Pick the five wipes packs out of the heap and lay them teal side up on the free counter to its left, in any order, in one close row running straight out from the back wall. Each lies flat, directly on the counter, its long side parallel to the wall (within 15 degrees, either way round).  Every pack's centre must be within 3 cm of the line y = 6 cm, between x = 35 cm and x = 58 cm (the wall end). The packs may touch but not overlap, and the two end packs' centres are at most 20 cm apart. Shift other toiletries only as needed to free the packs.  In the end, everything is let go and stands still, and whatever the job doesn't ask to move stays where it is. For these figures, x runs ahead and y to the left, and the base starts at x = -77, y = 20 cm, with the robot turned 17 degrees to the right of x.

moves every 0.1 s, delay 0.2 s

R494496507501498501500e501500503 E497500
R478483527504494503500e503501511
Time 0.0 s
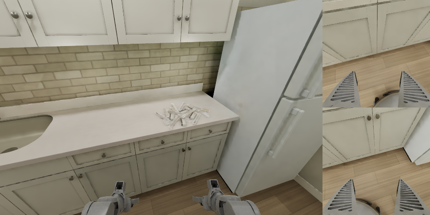C530 R563714349498586551600502501119e554609232 L449717347500588548600499503119e439609231 E500530

R457463552509488505500e506502522
R437442572513482506500e510503534
R422423581516477506500e514501544
R412407580517472506500e517498553
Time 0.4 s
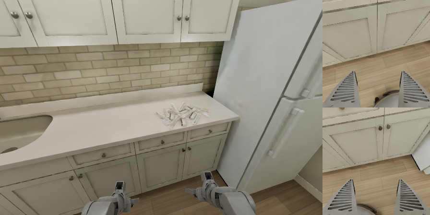C530 R546702366483580557598508517119e556610240 L449717347500588548600499503119e439609231 E500530

R406397568517468505500e520494561
R410395551516466502500e522488565
R419401531515464499500e524481566
R434412513513464495500e526475565
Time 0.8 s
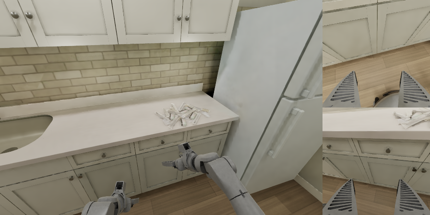C530 R505665390450565558579507560119e563607260 L449717347500588548600499503119e439609231 E500530

R455427500510467491500e527469562
R475441492508470488500e528463559
R494455488506474486500e528460552
R510465486503478485500e526459545
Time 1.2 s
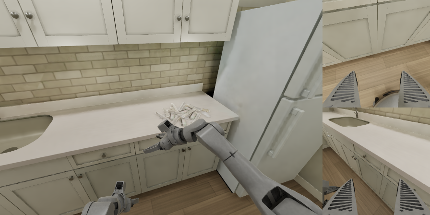C530 R481637386433565535540493591119e573597283 L449717347500588548600499503119e439609231 E500530

R521472487501481485500e524459538
R528478491500486486500e521462530
R529482496500490488500e518468522
R525486498500494491500e514475515
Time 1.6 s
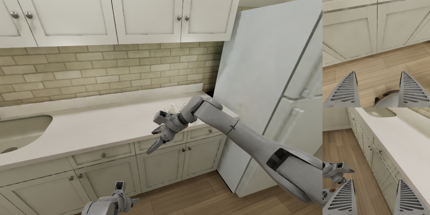C530 R486628377440578516510488599119e582583298 L449717347500588548600499503119e439609231 E500530

R517490502501497495500e510485508
R508495501e505493503
R502499499
hold
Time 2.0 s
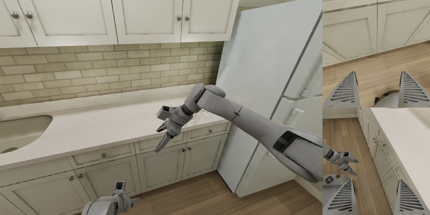C530 R494625377446583513504487599119e586576303 L449717347500588548600499503119e439609231 E500530

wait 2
L496497502501499500500e498500499
L486487509503497501500e493499497
L473474517506495501500e487497495
L462459524509494502500e481495492
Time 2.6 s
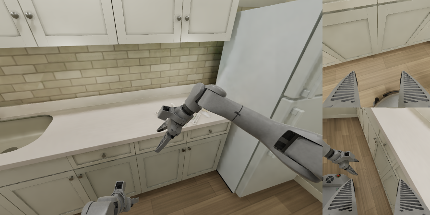C530 R494625377446583513503487599119e587575303 L447715349499587549600499505119e438609230 E500530

L455446527511493502500e476493490
L454434529513493502500e472491489
L457425528514494503500e469489489
L465418526514495503500e468487489
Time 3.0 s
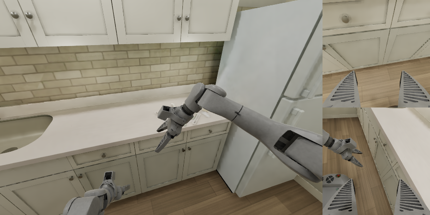C530 R493625377446583513503487599119e587575303 L431693360492578562599498514119e429606227 E500530

L475415522514497502500e468485490
L486417517513499502500e470484491
L496423511511501502500e472484492
L503431506509502501500e476484494
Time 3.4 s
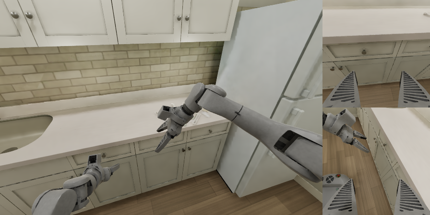C530 R493625377446583513503487599119e587575303 L421660370487565575598497519119e418601224 E500530

L508444502507503501500e480486495
L509461499505503501500e485489496
L506478498503502501500e491493497
L502492498e496497498
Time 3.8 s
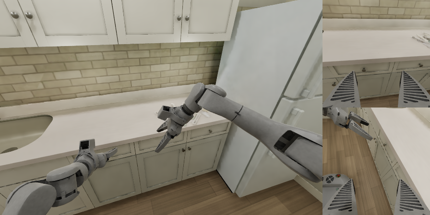C530 R493625377446583513503487599119e587575303 L424636372490556582599495515119e410596222 E500530

hold
hold
hold
hold
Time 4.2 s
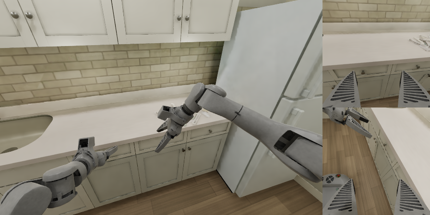C530 R493625377446583513503487599119e587575303 L424634371490555583599496515119e408595222 E500530

B505499500
B510498499
B514496499
B518495499
B520494500
B520494500
B521493500
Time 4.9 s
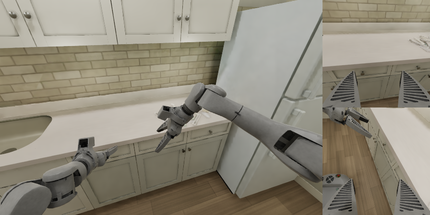C530 R495627379446583513503487599119e588577305 L426636374490555583599496515119e409597224 E500530

B521493500
B521493499
B521493499
B521493500
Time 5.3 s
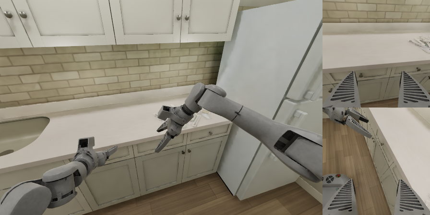C531 R494628377446583513504487599119e587578301 L425637372491555583599496514119e407598222 E500530

B521493500
B520493500
B520493499
B520493499
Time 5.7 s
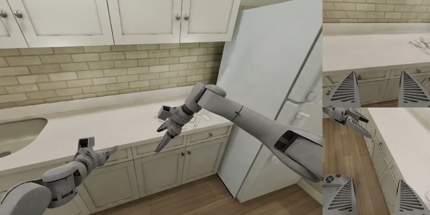C531 R493627378446583513504487599119e586577303 L424636373491555583599496514119e407597223 E500530

B521493500
B521493499
B521493499
B521493499
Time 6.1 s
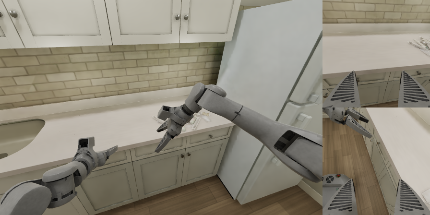C530 R492625376446583513504487599119e585575302 L423634372491555583599496514119e406595222 E500530

B521494499
B521494499
B521494499
B520493499
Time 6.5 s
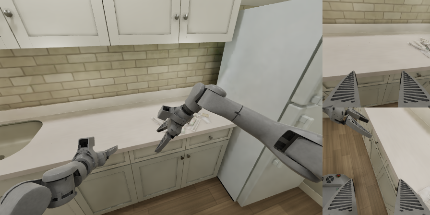C531 R496628382446583513504487599119e589578307 L427637377491555583599496514119e409598227 E500530

B520493499
B520493499
B521493499
B521493500
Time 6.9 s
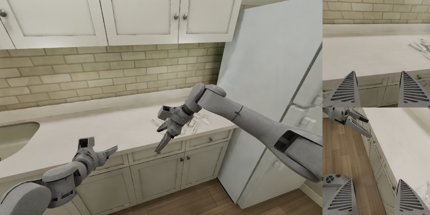C530 R490628375446583513504487599119e583578300 L421637370490555583599496514119e404598220 E500530

B521493499
B521493499
B521493499
B520493499
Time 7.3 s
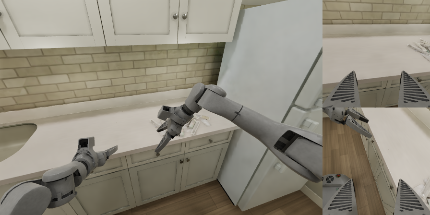C530 R493626379446583513503487599119e586576305 L424635374490555583599496515119e408596224 E500530

B520493499
B520493499
B521493499
B521493499
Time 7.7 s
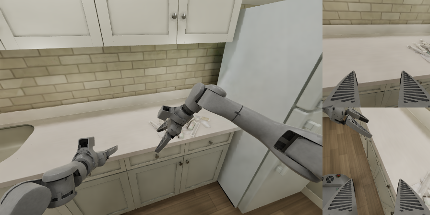C530 R494624376446583513505487599119e587574301 L425633372491555583599496514119e407594222 E500530

B521493500
B521493499
B521494499
B521494499
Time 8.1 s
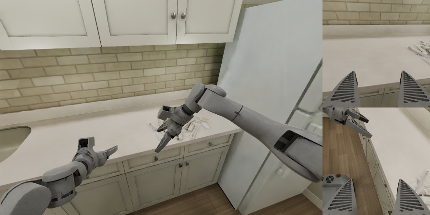C531 R493627376446583513503487599119e586578302 L424636371490555583599496515119e408597221 E500530

B521494499
B521493499
B520493499
B520493499
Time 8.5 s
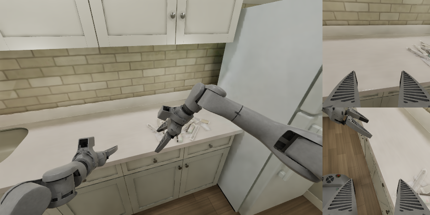C530 R494624378446583513504487599119e586574303 L424633373490555583599496514119e407594223 E500530

B520493499
B521493499
B521493500
B521493499
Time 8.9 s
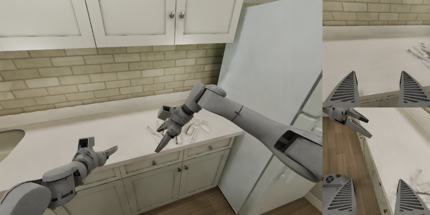C530 R489624378446583513504487599119e582574303 L420632373490555583599496514119e403593223 E500530

B521493499
B521493499
B520493499
B520493499
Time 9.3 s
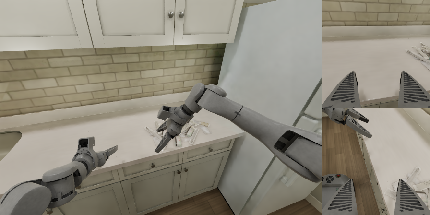C530 R493626380446583513504487599119e585576305 L424635375491555583599496514119e406596225 E500530

B520493499
B521493499
B521493499
B521494499
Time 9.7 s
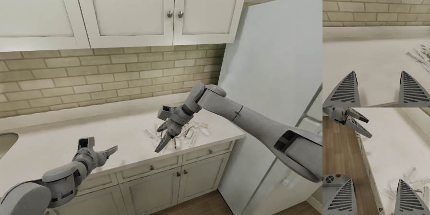C530 R492627380446583513504487599119e585577305 L423636375491555583599496514119e406597225 E500530

B521494499
B521494499
B521493500
B521493499
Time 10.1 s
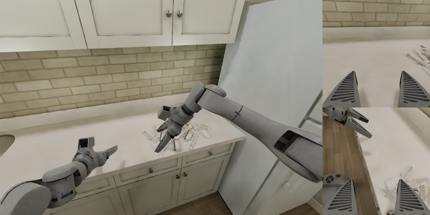C530 R493626378446583513504487599119e586576304 L424635373490555583599496515119e408596223 E500530

B521493499
B520493499
B520493499
B520493499
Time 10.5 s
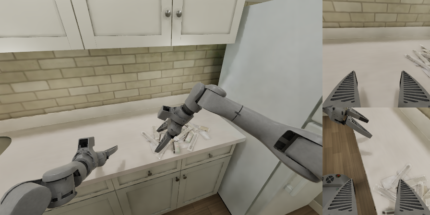C531 R493626378446583513504487599119e586576303 L424635373491555583599496514119e407596223 E500530

B521493499
B521493499
B521493499
B521493499
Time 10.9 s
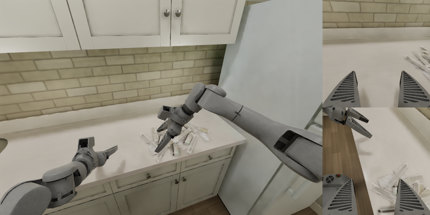C530 R493624376446583513504487599119e585574301 L424633371491555583599496514119e406594221 E500530

B521493499
B521493499
B521493499
B521493499
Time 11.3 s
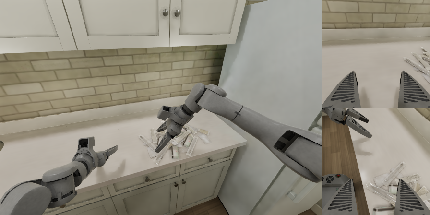C531 R494627377446583513504487599119e587577303 L425635372490555583599496515119e408596222 E500530

B520493499
B520494499
B520494500
B520494499
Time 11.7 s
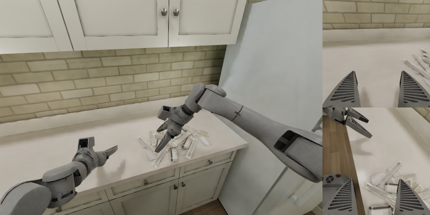C530 R494626379446583513504487599119e587576304 L425635374490555583599496514119e408596224 E500530

B521493499
B521493499
B521493499
B521493499
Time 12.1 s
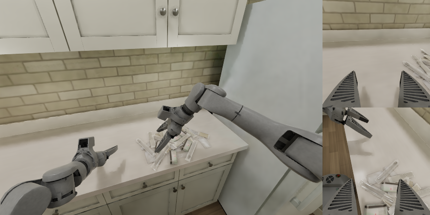C529 R493623379446583513504487599119e585573304 L424632374491555583599496514119e406593224 E500530

B521493499
B521493499
B521493499
B521493499
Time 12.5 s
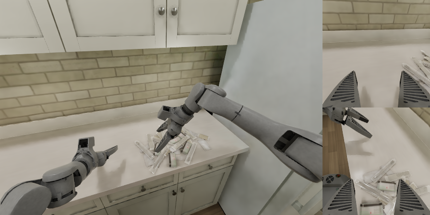C530 R494624378446583513505487599119e586574303 L425633373491555583599496514119e407594223 E500530

B520493500
B520493499
B520493499
B521493499
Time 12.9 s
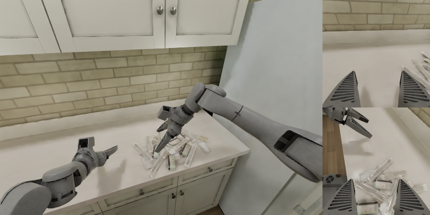C531 R492626378446583513504487599119e585576304 L423635373490555583599496514119e406596223 E500530

B521493499
B521493499
B521494499
B521494499
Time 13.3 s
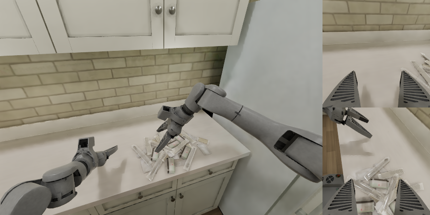C531 R496626375446583513504487599119e589577300 L427635370490555583599496514119e410596220 E500530

B521494499
B521493499
B521493499
B520493500
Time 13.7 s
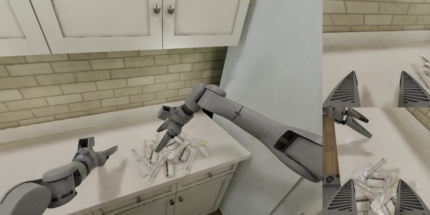C531 R490626377446583513504487599119e582576302 L421634373491555583599496514119e403595222 E500530

B520493500
B520493499
B521493499
B521493499
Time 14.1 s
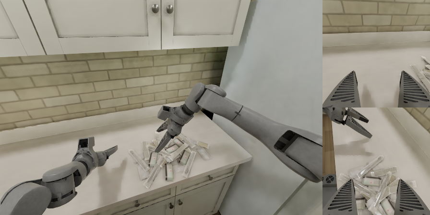C530 R494624378446583513503487599119e587575304 L425633372490555583599496515119e409594222 E500530

B521493499
B521493499
B516495499
B511496499
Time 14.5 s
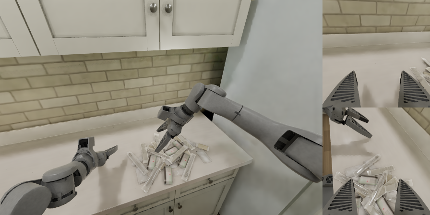C530 R495625378446583513504487599119e587575303 L426634373490555583599496514119e408595223 E500530

B506497500
hold
hold
hold
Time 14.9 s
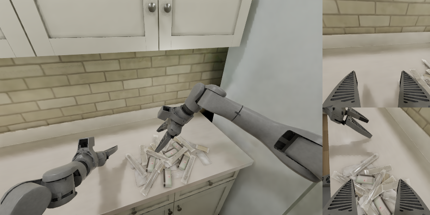C530 R494625378446583513504487599119e586575303 L425634373490555583599496514119e407595223 E500530

hold
R497499499501499499500e499498502
R491499498504494498500e498495504
R484497496508488496500e497492507
R477496493512483493500e495487510
R472495489514478491500e495482513
